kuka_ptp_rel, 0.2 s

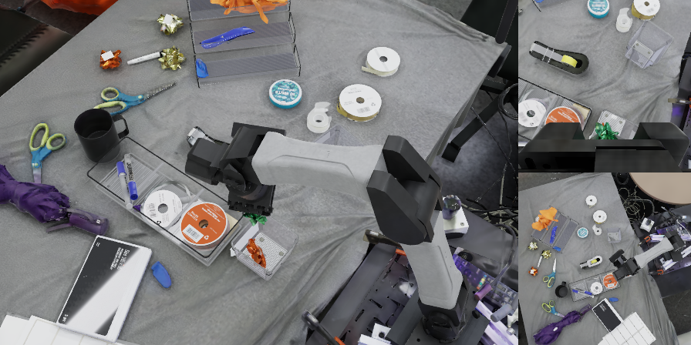R joints 12 115 95 -66 27 77, 386 42 146, 14 -43 -89, -92 -40 5, 24. Camera 55 479 1151, 32 -43 -85, -80 -59 0

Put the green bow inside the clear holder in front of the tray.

PTP_REL {A1 0.22, A2 -1.28, A3 -1.99, A4 -0.99, A5 -0.03, A6 3.35}
GRIP(18.4)
